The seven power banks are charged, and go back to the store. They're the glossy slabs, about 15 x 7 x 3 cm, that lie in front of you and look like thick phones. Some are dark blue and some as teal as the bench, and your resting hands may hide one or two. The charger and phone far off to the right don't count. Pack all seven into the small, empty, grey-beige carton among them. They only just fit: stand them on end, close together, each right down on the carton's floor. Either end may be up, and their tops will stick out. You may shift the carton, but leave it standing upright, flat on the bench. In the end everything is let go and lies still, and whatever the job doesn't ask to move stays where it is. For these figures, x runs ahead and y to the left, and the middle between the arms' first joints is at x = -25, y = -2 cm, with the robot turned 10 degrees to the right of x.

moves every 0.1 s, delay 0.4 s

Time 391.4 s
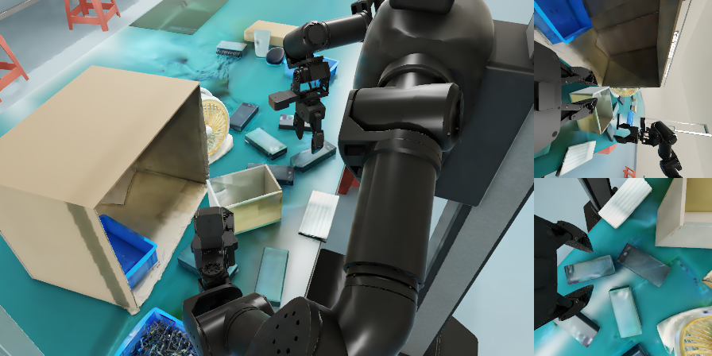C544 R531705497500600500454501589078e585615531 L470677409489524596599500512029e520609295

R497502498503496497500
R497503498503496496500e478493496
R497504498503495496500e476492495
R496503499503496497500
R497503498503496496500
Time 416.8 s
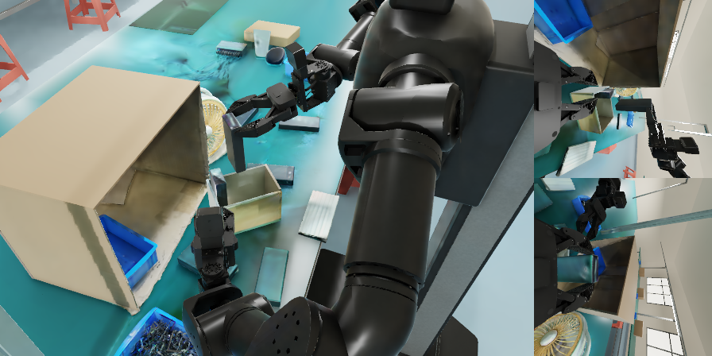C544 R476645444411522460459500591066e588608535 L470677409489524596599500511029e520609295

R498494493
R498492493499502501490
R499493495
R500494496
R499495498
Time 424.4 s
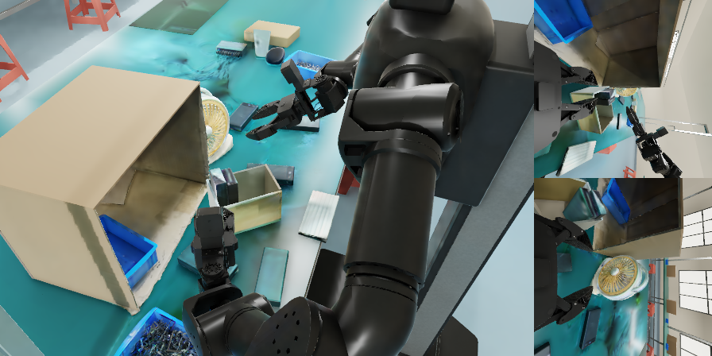C544 R485678490417553516520501598083e601612532 L470677409489524596599500511029e520609295

R502503539499511494500
R502503537498511494500
R502504540498512494500
R501503534499510495500
R501504534498511494500
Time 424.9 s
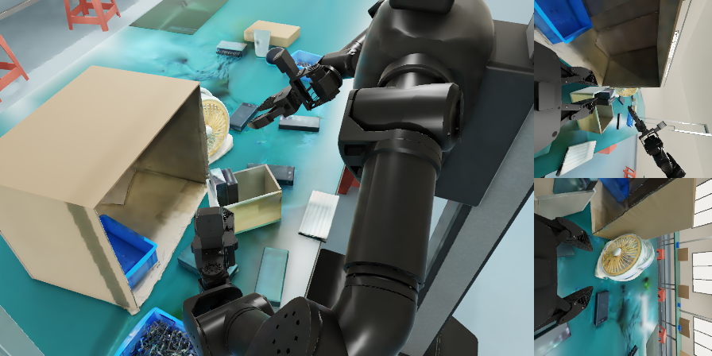C544 R488680504426562527535501594083e601607534 L470677409489524596599500511029e520609295

R502506536496513493500e497504499
R499502529498510496500e498506498
R499505527497512496500
R500510531495515494500
R496508533494517494500
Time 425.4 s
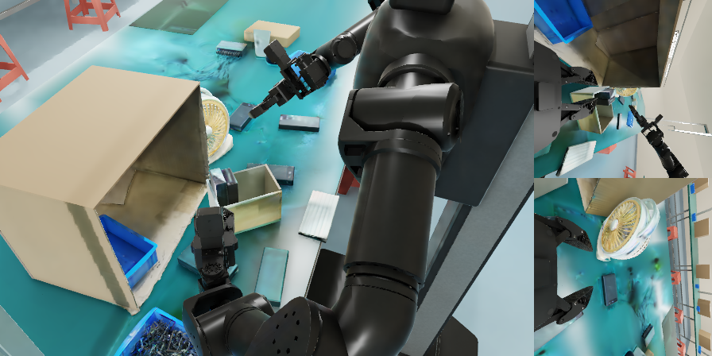C544 R490684522441572537553500585083e600605535 L470677409489524596599500511029e520609295

R495507531494517494500
R493508526494516495500
R492508524494517496500
R491509519493517496500
R490509517493517496500
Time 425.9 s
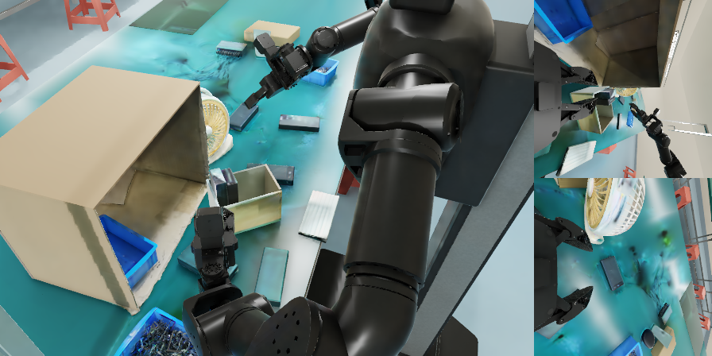C544 R491689535458580542571500571083e596609534 L470677409489524596599500511029e520609295

R489508514493518497500
R488508512493518498500
R488509510492517498500
R488508509492517498500
R488507508493518499500
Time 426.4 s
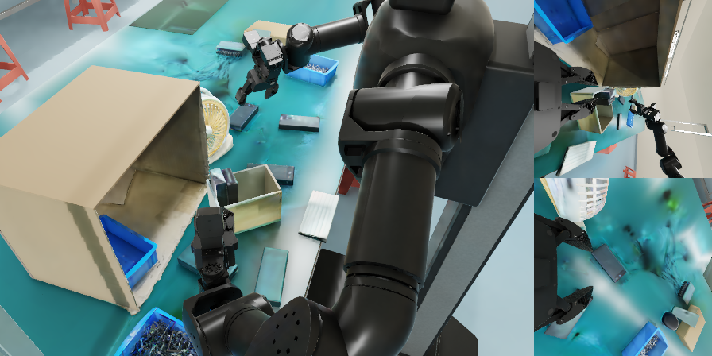C544 R488695546481589541590499544083e584616530 L470677409489524596599500511029e520609295

R487508507492518499500
R488508506492518499500
R488506507492518500500
R489506504492517501500
R490506503492517501500
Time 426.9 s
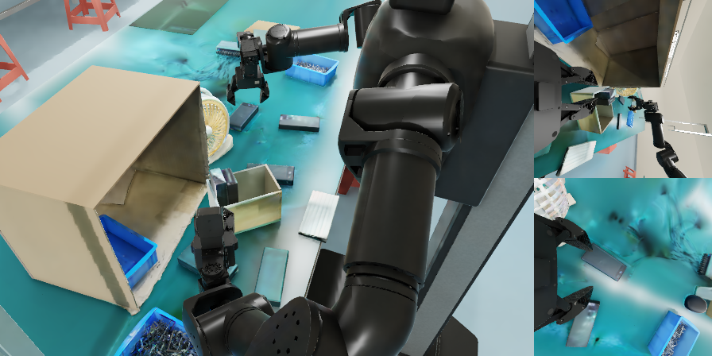C544 R483701550496595532599500514083e570621524 L470677409489524596599500511029e520609295

R493503500495511501500
R494501500496510501500
R494503499494512502500e487493497
R494502498495511502500e488492499
R496501501498508500500
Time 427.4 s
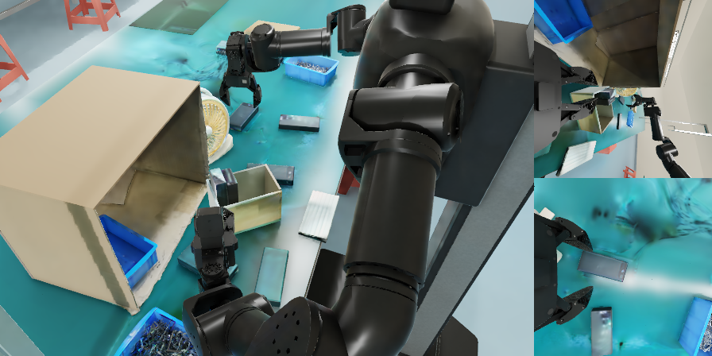C544 R478705552503598518599500484083e558622518 L470677409489524596599500511029e520609295

R496502498498507500500
R496503496497507501500
R496503497497507502500
R496502498498507502500
R497501498498504501500
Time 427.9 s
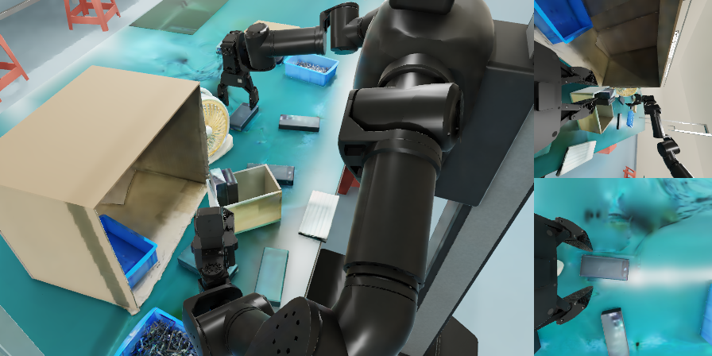C544 R476706552504599510594500467083e553620516 L470677409489524596599500511029e520609295

R498500499
R499498501
R498498500
R498499499
hold
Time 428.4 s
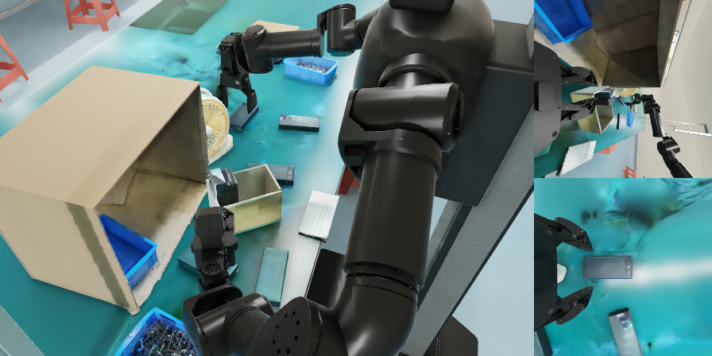C544 R475708550503600506591500458083e550620514 L470677409489524596599500511029e520609295

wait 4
R500509500501501501500
R499518500
R502522499
R502519500501500501500
R501514501
R503513500
R502509499
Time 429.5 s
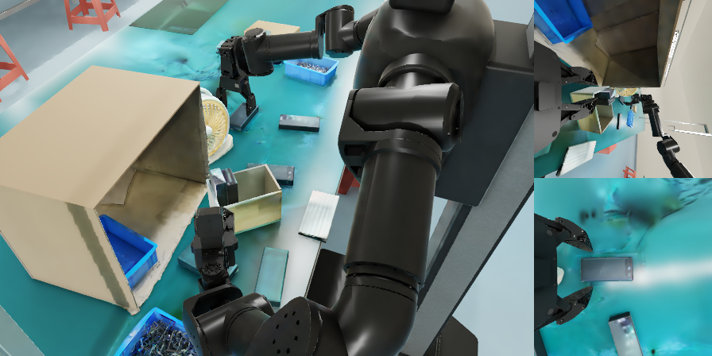C544 R474712550501600507590502457083e549621513 L470677409489524596599500511029e520609295

R501506500
R500504500
R500502500
R500501500500500500464
R500501500500500500464
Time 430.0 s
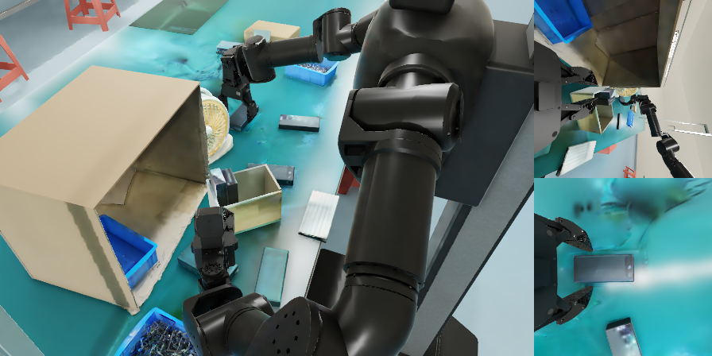C544 R474718550500600507590503457083e547621511 L470677409489524596599500511029e520609295

R501501500500499500470
R501500500501499500481
R501500500501500500481
R501501500500500500481
R509500496499497499490
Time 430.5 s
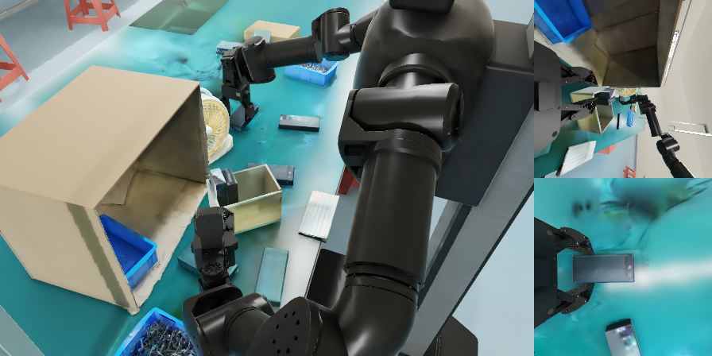C544 R474719551500600507590503457067e546621510 L470677409489524596599500511029e520609295

R518499493499495498490
R525498487500493498490
R528499481500491499490
R525499479499491499490
R523499476499491499490
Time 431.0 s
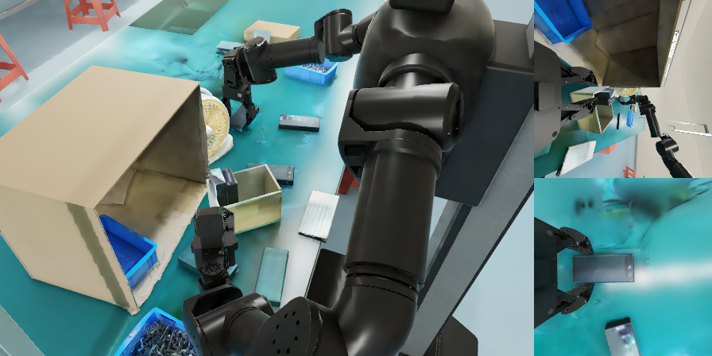C544 R476719549501600507592502460067e550623512 L470677409489524596599500511029e520609295

R522499473500491500490
R520499473500492500490
R517499471500492500490
R514499471500492500490e518497507
R511500473500493500490e513496507
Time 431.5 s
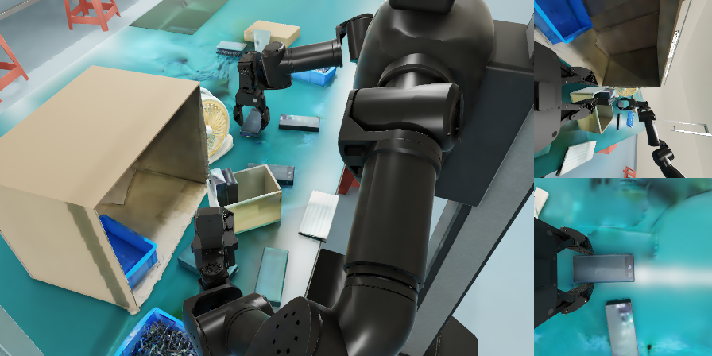C544 R489718539502600506597500475067e568628518 L470677409489524596599500511029e520609295

R508500482501495500490
R505500483500495501490
R505500484500496500490
R504500485500497500490
R503500487499497500490
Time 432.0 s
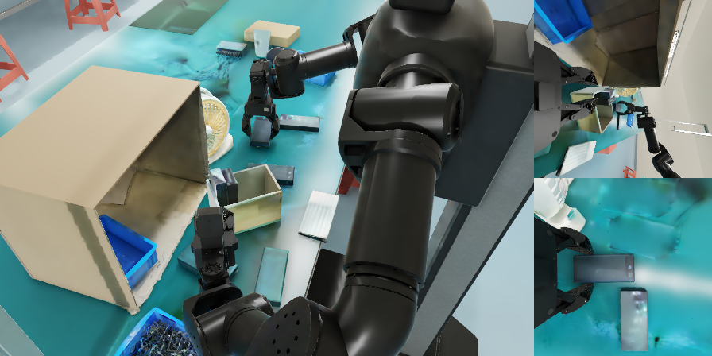C544 R496719526501600507599500487067e577628520 L470677409489524596599500511029e520609295

R503500488e500494505
R502500491e498493506
R502501491500498500490
R501501492
R501501490500498500490
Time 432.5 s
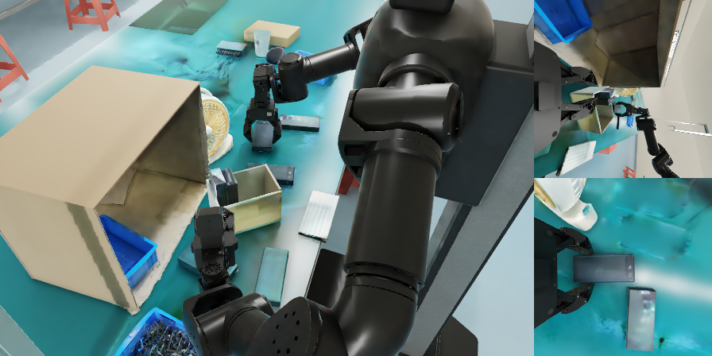C544 R497718520500600507600500492067e579629520 L470677409489524596599500511029e520609295

R501501489499497500490
R501502488
R501502491e497496503
R502501492e497496503
R502501492
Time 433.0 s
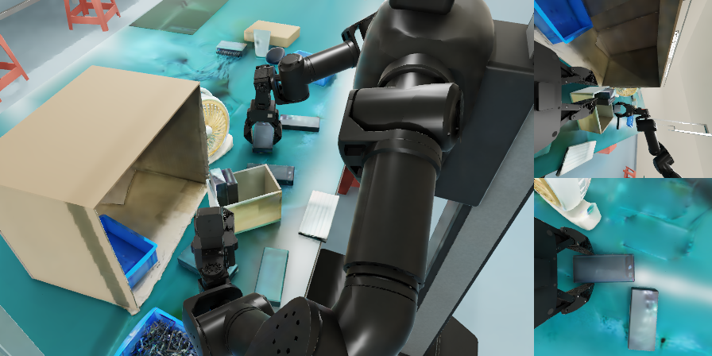C544 R497718518500600508600501494067e579627522 L470677409489524596599500511029e520609295

R502502492
R501502493
R501501494
R502501494
R502502494
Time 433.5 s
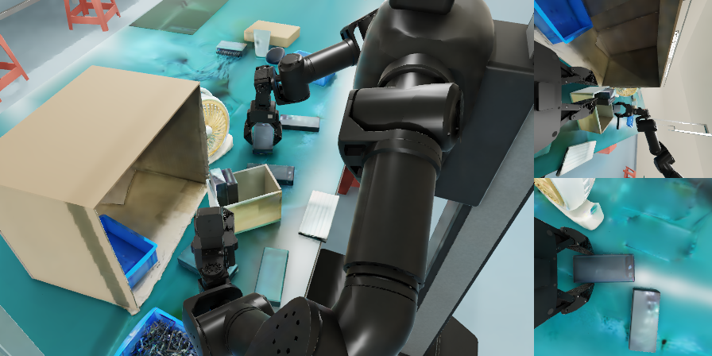C544 R497719517500600508600501496067e578626522 L470677409489524596599500511029e520609295

R501500490
R501498487
R501499489499499499517
R500499495500500500517
R500499499500500500514
R500499498500500500506
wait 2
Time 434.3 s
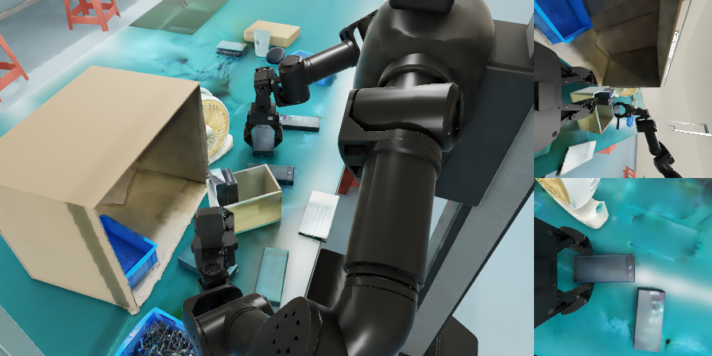C544 R498718514500600507600500496073e578626522 L470677409489524596599500511029e520609295

hold
hold
R501492511496500500500
R501484521492500500500
R499484539492501501500
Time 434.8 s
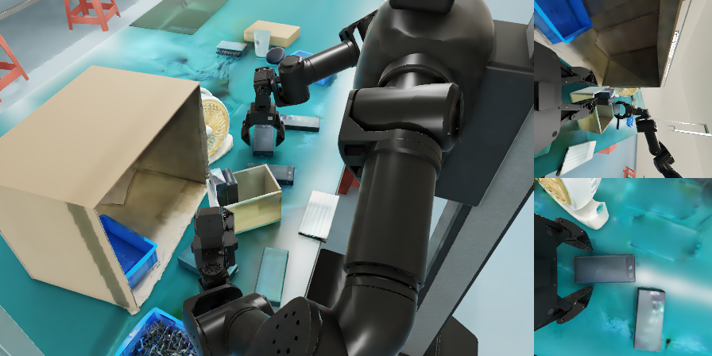C544 R497718514500600507600500496083e578626522 L470677409489524596599500511029e520609295

R498490541490501502500
R500494538491502501500
R499503537492502500500
R498512534490501501500
R499513528493502501500
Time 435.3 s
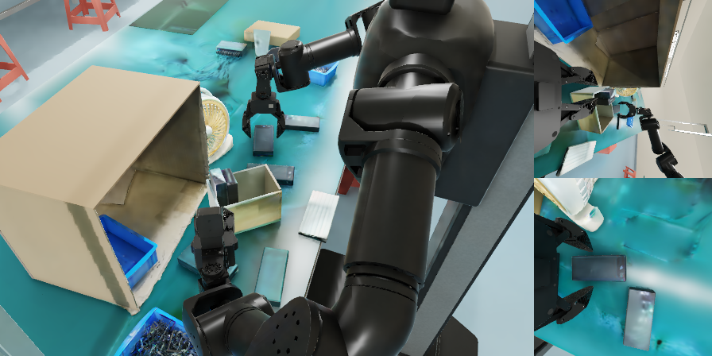C544 R498714521500600494600499498083e579622526 L470677409489524596599500511029e520609295

R500508516498502500500
R498506502
R498505499
R500503501
hold
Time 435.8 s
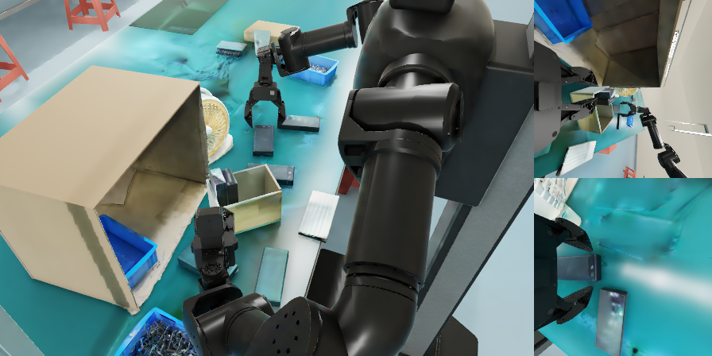C544 R499717536499598480600500497083e574619527 L470677409489524596599500511029e520609295

R499501501
R499501501500500500464
R499500500500500500464
R500500500500500500471
R500500500500500500482
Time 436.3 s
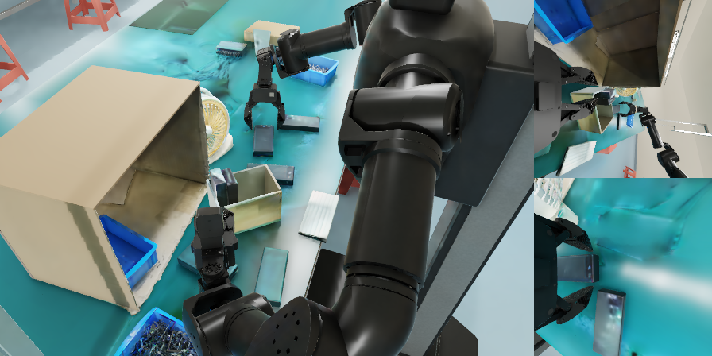C544 R499719536500598479600500497083e573620526 L470677409489524596599500511029e520609295

R500500500500500500482
R500500500500500500482
R500493500506500500490
R500487501511500500490
R500481501516499500490
R500477501518499500490
R498477499519498500490
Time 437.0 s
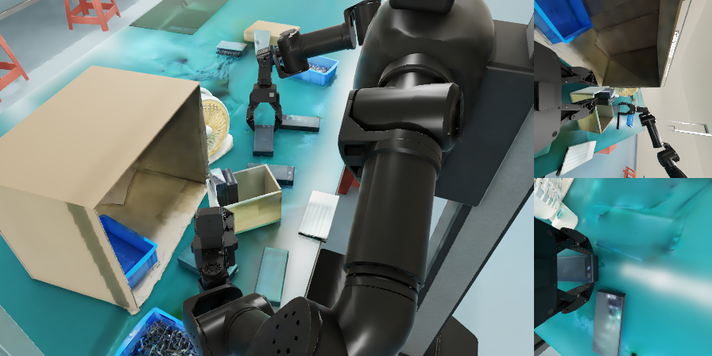C544 R498719537500598481600500497066e573619526 L470677409489524596599500511029e520609295

R498478501519498500490
R495479502518494501490
R493480504517492501490
R490481505516490501490
R488483504516488502490
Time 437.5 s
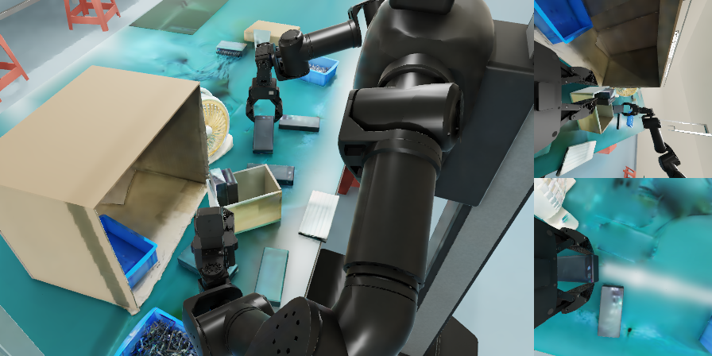C544 R498709539501599513600500497066e580618529 L470677409489524596599500511029e520609295

R488485502515487502490
R489486501513486502490e499492505
R490486502513486503490e502490506
R491485503514486505490
R494488500513486505490
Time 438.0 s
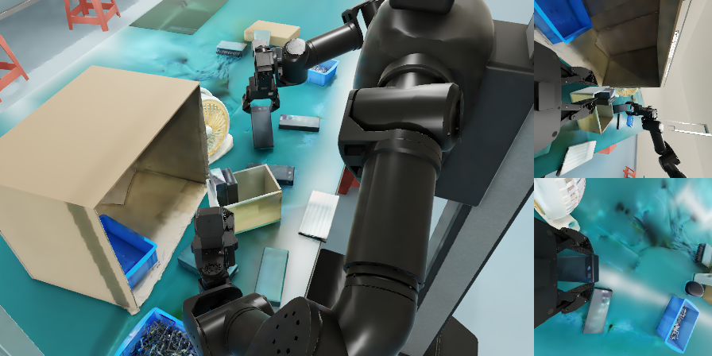C544 R494701541494590542599500514066e580617529 L470677409489524596599500511029e520609295

R496489499513486505490
R499491499512486506490
R500491498512486507490
R503492500512487507490
R503492499511486507490
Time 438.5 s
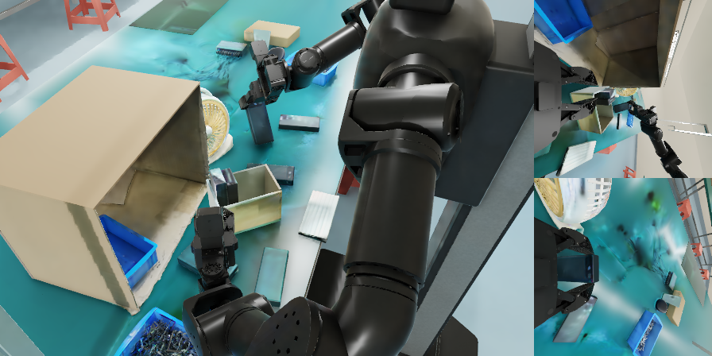C544 R490694541475577559592500539066e582615531 L470677409489524596599500511029e520609295

R506490500511486508490
R508489500511487509490
R509487494510487509490
R510485490509486509490
R509481481508486510490
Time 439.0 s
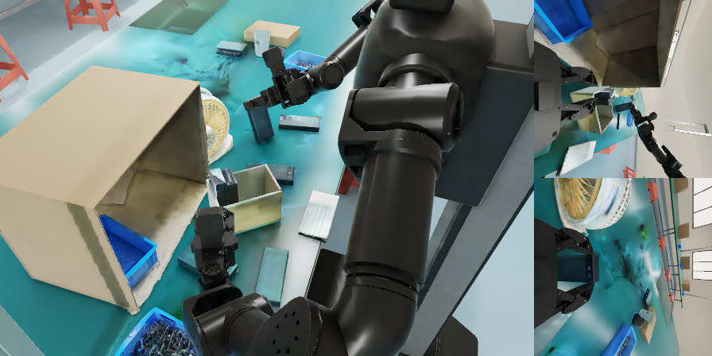C544 R489689540449558564578500562066e590613532 L470677409489524596599500511029e520609295

R510480474508487511490
R507480468506488509490
R505483469504489506490
R503480471503490506490
R501486481502494504490
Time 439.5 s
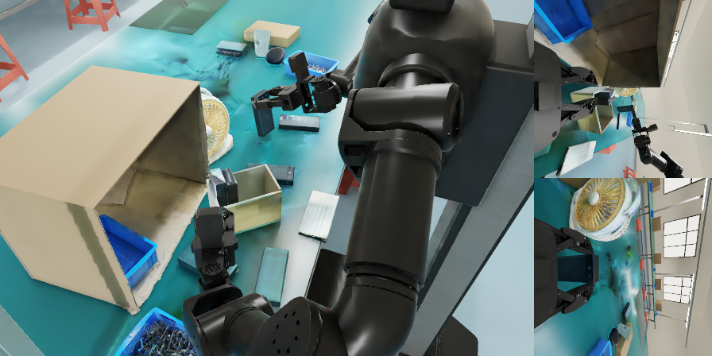C544 R493681534425536556560500580066e600609533 L470677409489524596599500511029e520609295

R500486480501494503490e508498499
R499482474501491503490e509496500
R498478469501490504490
R498484480501493503490
R496484478500493502490
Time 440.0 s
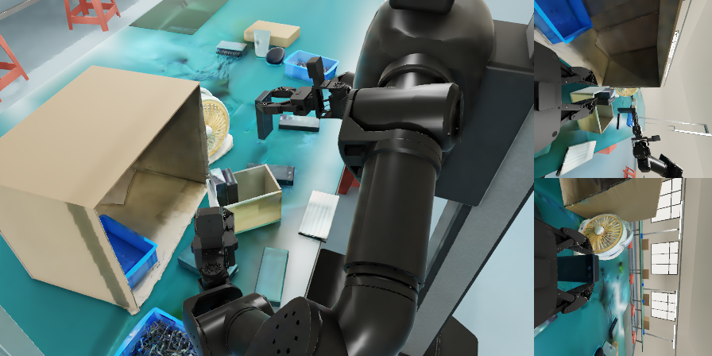C544 R495673519414525544545499589066e603608533 L470677409489524596599500511029e520609295

R496481473500491501490
R493476467500489502490
R495482479500493502490
R495482479500493502490
R495480473500491501490
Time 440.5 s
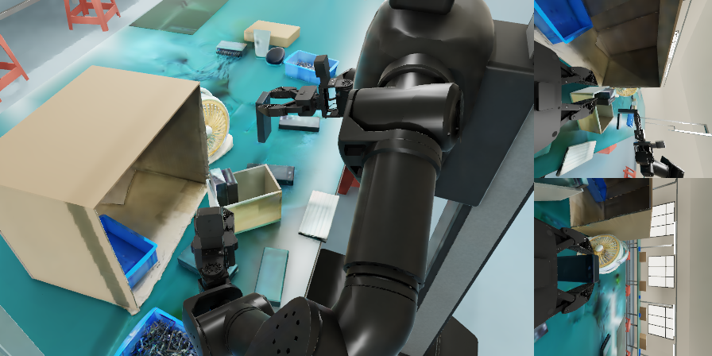C544 R494667506407522530531499595066e606606533 L470677409489524596599500511029e520609295

R493476468500490502490
R494481479500493502490
R494481479500493501490
R493479474500491501490
R492474468499489503490
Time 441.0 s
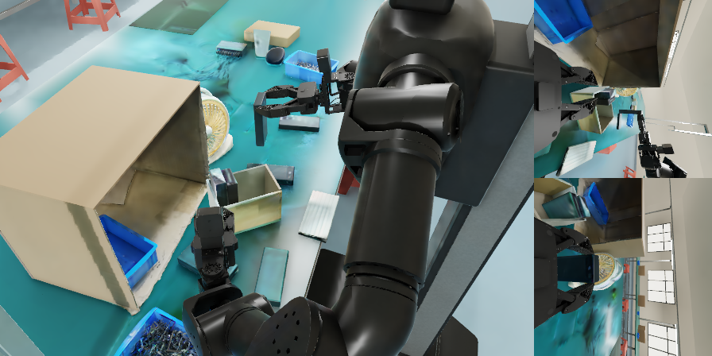C544 R492659491404522515515500599066e606603534 L470677409489524596599500511029e520609295

R493481479500493502490
R493483478500493502490
R492482471500490502490
R491479465499488502490
R492483476500492502490e499505499
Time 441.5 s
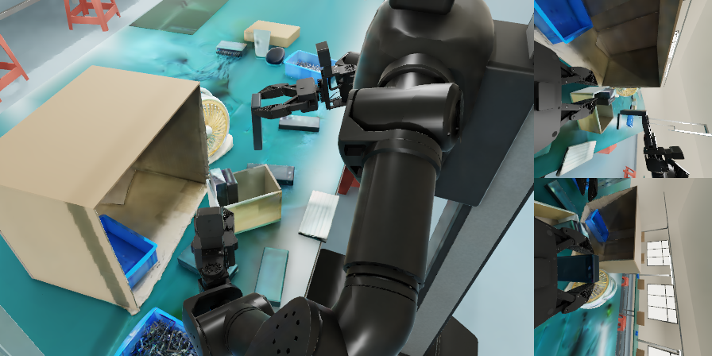C544 R490651478403522500500500600066e606601535 L470677409489524596599500511029e520609295

R492485475500492502490e497510497
R492489469499490502490
R491487465499490502490
R492489476499493502490
R492488479499495503490
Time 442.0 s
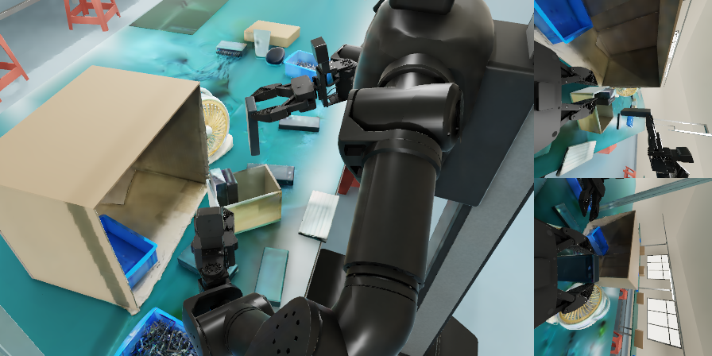C544 R487647465404523484483499599066e604602535 L470677409489524596599500511029e520609295

R493492481500496502490
R493493482500496502490
R494494485499497502490
R495494488499498501490
R496495491500498501490
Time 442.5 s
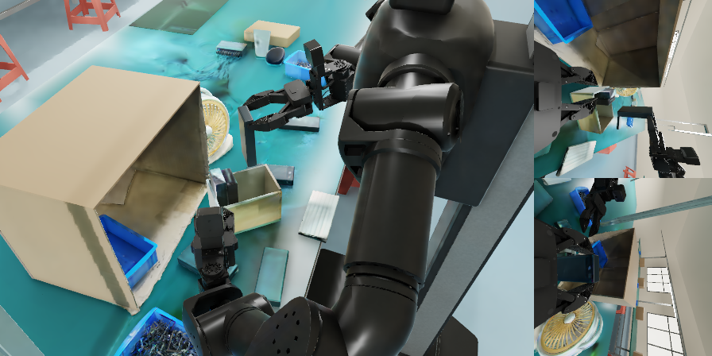C544 R485645452407522471471500596066e600607534 L470677409489524596599500511029e520609295

R496493492
R496493493500498502490
R496494494
R496495495
R496495495499499501490
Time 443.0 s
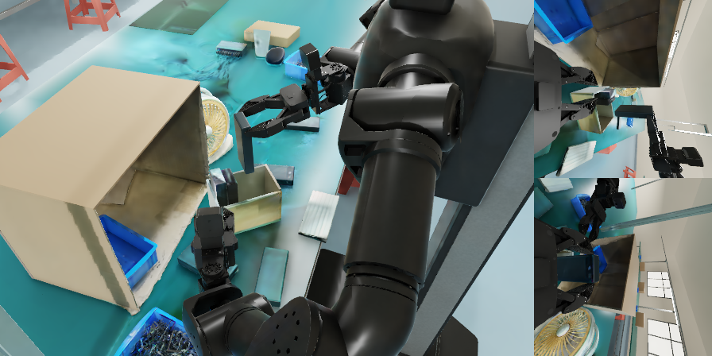C544 R483645445409523466466500594066e596611533 L470677409489524596599500511029e520609295

R497495496
R497495498
R497495499
R497495500
R498495501
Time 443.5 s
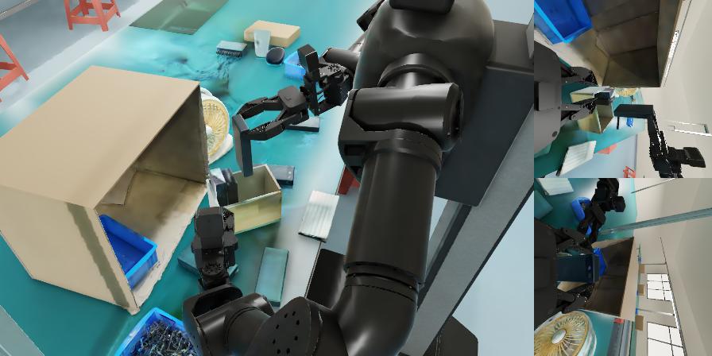C544 R482644442409522464463500593066e594613532 L470677409489524596599500511029e520609295

R498495501
R498495501
R498495501
R499496500
R499498500
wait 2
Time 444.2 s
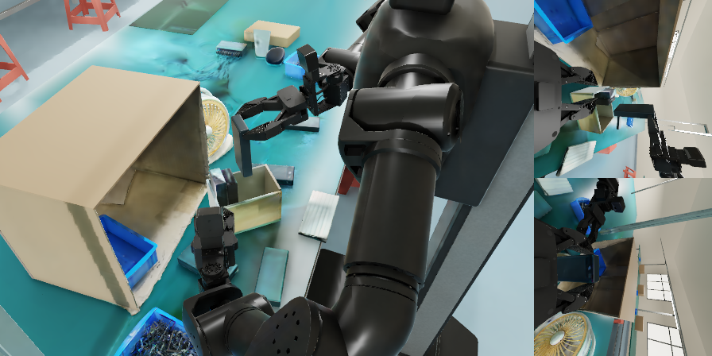C544 R482644441409522464463500593066e594613532 L470677409489524596599500511029e520609295

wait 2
R501503500500499502490
R503506501499499503490
R504520502
R503529502
R502531500
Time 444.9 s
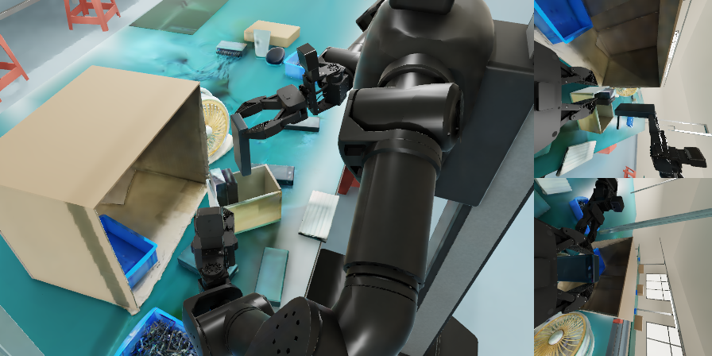C544 R481643441409520464463500593066e594613532 L470677409489524596599500511029e520609295

R502529499
R502529499
R502529500
R502534501
R501539502500500500490
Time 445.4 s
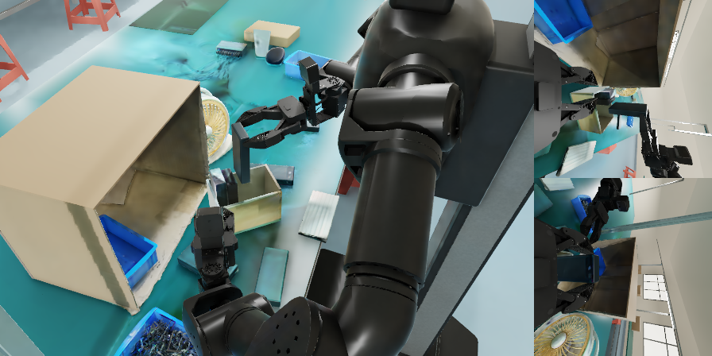C544 R482651442409517463463500593066e595617530 L470677409489524596599500511029e520609295

R501533501e506517487
R502533501e506517486
R500530503499500500490
R500531503
R501520502
